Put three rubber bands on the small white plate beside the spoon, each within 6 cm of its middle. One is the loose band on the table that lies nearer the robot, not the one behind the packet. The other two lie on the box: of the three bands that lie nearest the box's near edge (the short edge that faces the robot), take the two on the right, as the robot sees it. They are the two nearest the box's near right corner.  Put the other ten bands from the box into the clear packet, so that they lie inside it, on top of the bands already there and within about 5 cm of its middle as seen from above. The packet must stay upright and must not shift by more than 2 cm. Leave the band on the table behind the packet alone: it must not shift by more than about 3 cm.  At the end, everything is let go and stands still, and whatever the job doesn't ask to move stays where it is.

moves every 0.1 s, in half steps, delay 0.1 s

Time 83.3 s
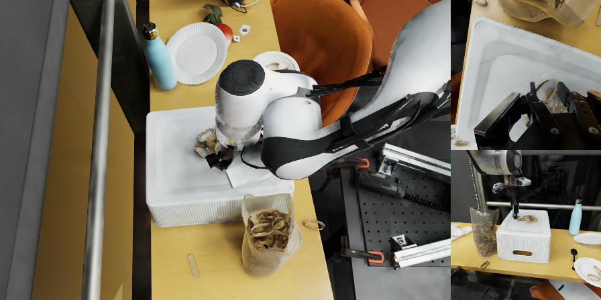C563 R504699341498600501410498457040e613582334

R519470485
R516472485
R512478486
R507488489
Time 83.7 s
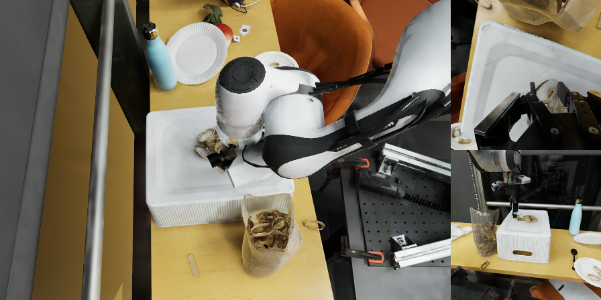C563 R506697340500600501410500456040e614581334

R505498493
R505506496
R503510498
R502508499500500500464
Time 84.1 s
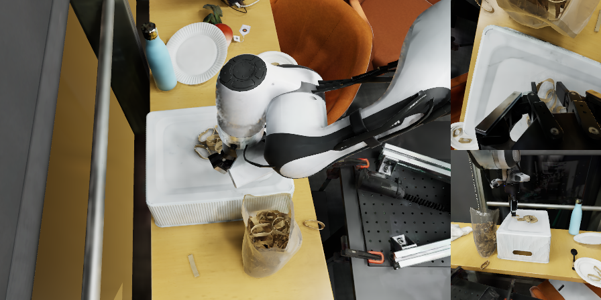C563 R507695339500600500410500456033e616580333

R500506500500500500471
R498504501501500502479
R500500500500500500484
R500500500500500500494
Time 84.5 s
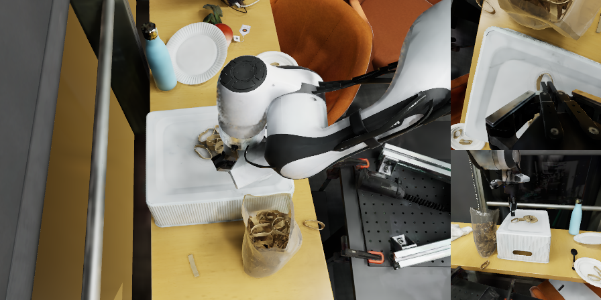C563 R507696339501600500410501456004e616580333

hold
hold
R500484500500500500540
R500466500500500500540
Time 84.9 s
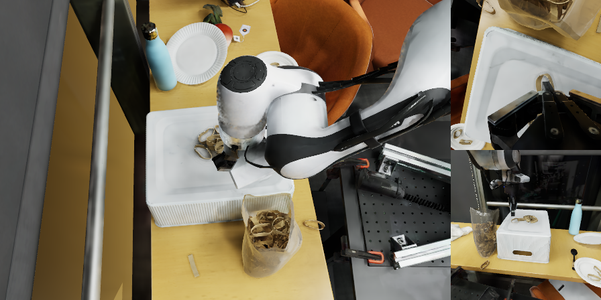C563 R507696339501600500410501456002e616580333

R500468500500500500540
R500472500500500500540
R500482500500500500539
R500490500500500497530
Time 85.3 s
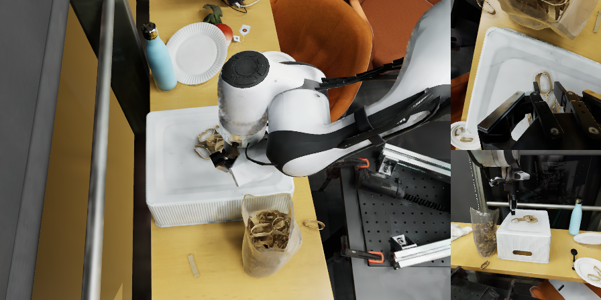C563 R507693339500600500410500456035e617579333

R503494500500500497521
R502494499500500497512
R498494501
R497494500
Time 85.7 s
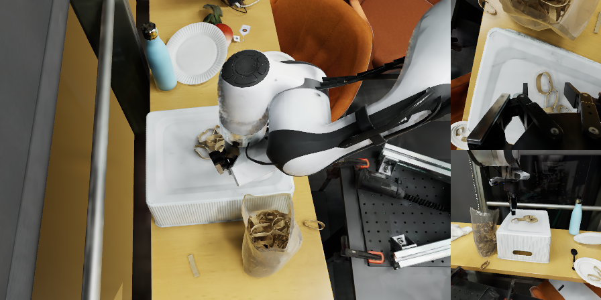C563 R508692339501600500410501456061e617579333

R496494501
R497496500
hold
hold
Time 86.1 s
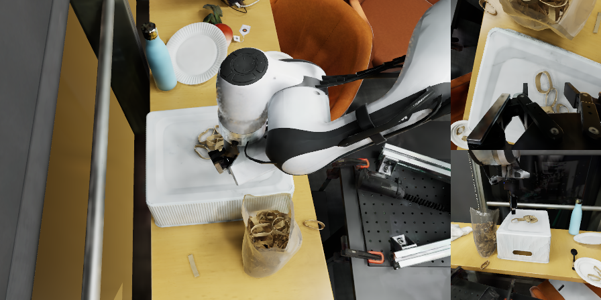C563 R507691339501600500410501456061e617579333

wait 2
R489508509500484500507
R481512518500470500507
R474524523500458503496
R471536528500454503493
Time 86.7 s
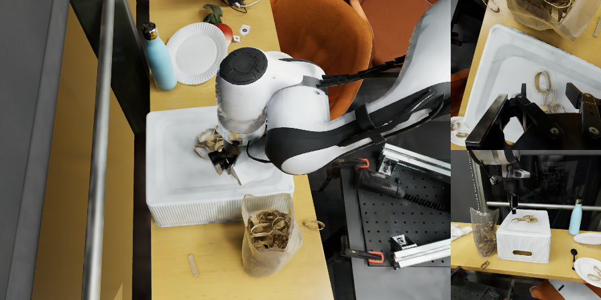C563 R507691339501600500415501448066e617579333

R473548524501456502491
R474556518500460503500
R475558514501474504500
R476558511502484506500
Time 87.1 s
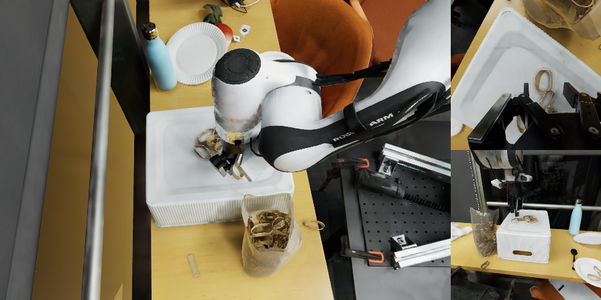C563 R506696341502600499427501431058e614581335

R479552512504492505500
R479548512504494505500
R481540512504496505500
R481536512504498505500
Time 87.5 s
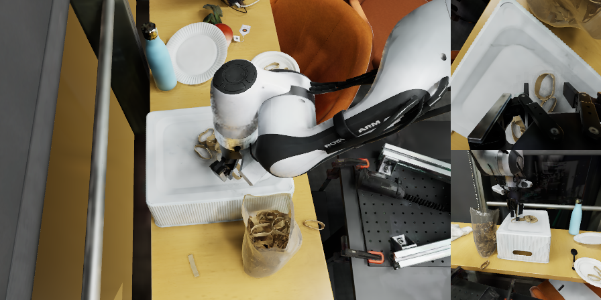C563 R506702341503600498430501429058e611584336

R481528512503498508500
R481524512503498508500
R481518512505498506500
R484516512504498505500
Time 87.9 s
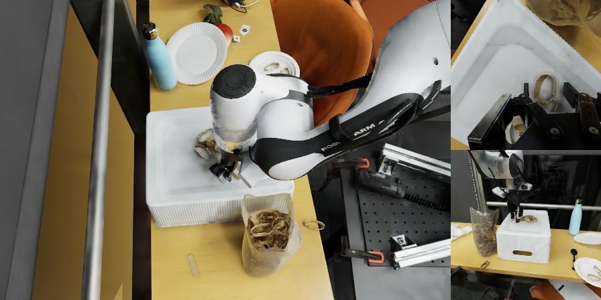C563 R505705341502600498430500428058e610585336

R487512513504498505500
R489508511504498505500
R489508511504498505460
R489508511504498505460
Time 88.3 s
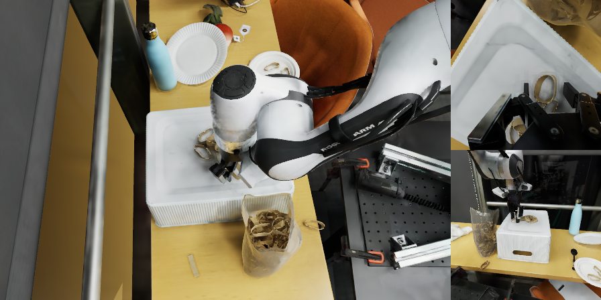C563 R505705341502600499430501428057e610585336

R489508511504498505460
R489508511504498505460
R489510509502500506464
R494510505501500504474
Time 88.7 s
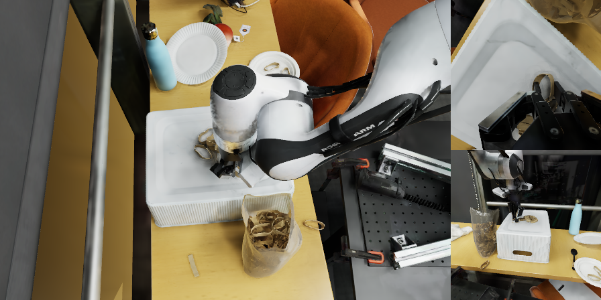C563 R504705342501600500431500428022e610585336

R497510502501500502483
R503506500500502500493
R503504500
R503504500
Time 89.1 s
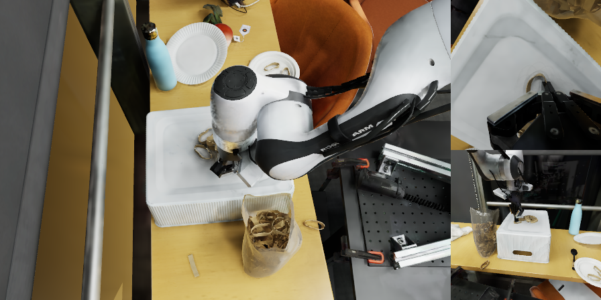C563 R504706342500600500431500427002e610585337

R503504500
R503504500
R503502500
R503502500
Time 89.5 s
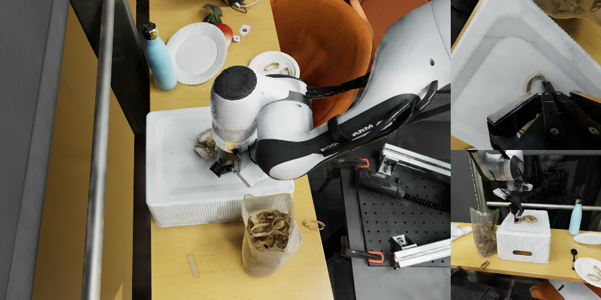C563 R504706342500600500431500428002e610585337

R503502500
R503488500
R503472500
R503446500
R504420499
R503422498
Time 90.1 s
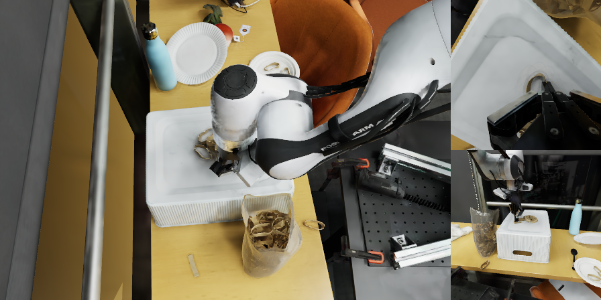C563 R503705343499600500430499428002e610585337

R506434495
R509452493
R509466493
R509474493
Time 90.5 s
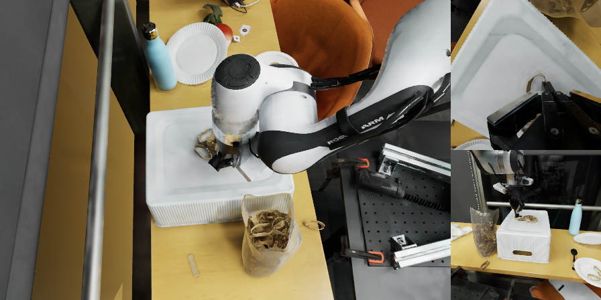C563 R503699343498600501430499428002e612583336

R506476495
R503480495
R502488496
R499496496
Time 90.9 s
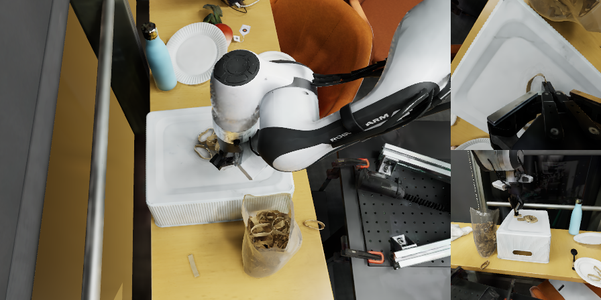C563 R504696343500600501430500428002e613582336

hold
R499504498
R497504500
R497504500
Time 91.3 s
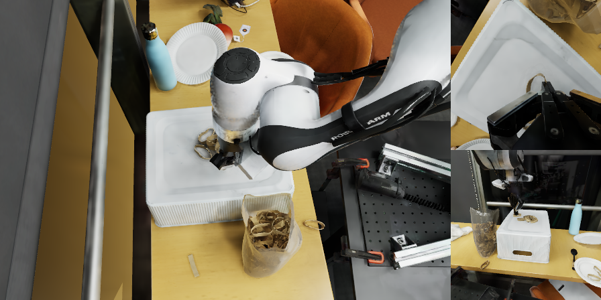C563 R504695342500600500430500429002e614582336

R498504501
R498504501
R498504501
R498504501
R498504501
R507488477497486502499
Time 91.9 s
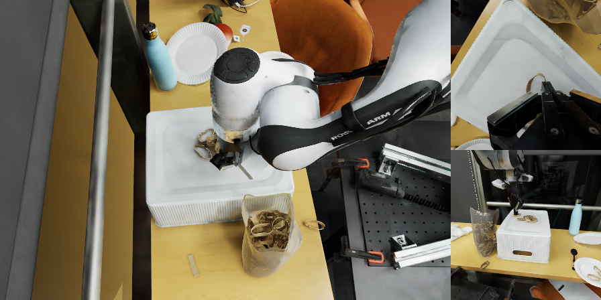C563 R504695342500600500431500428002e614581336

R514470453492472506499
R523452429489460509499
R534436417489454511499
R546428416489454511499
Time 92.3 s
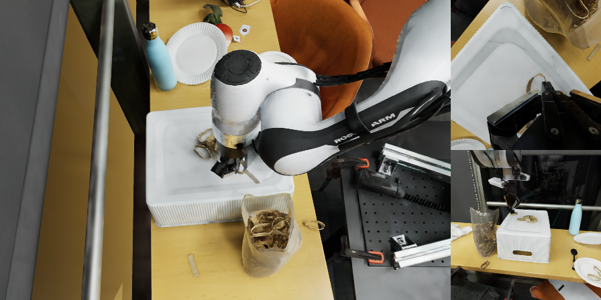C563 R504693335499600495441495419002e615580335

R554426420489454511499
R554438430490458510499
R553448438491460507499
R553462441491464505499
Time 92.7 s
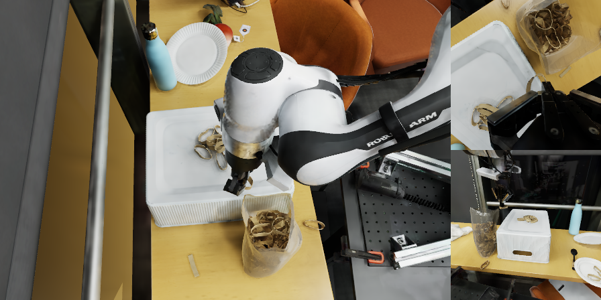C563 R507683321495599487462486408002e622575333

R551472442491464505499
R550480441491466505499
R549486439491466505499
R549494439491466502499
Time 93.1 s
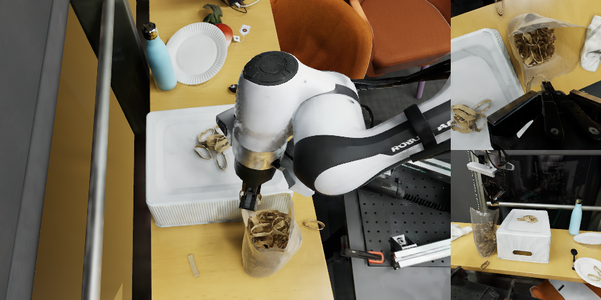C563 R512679311496598479481479404002e626573331

R549498439491466502499
R544514445491466502499
R540528451491466502499
R533548467494474502499
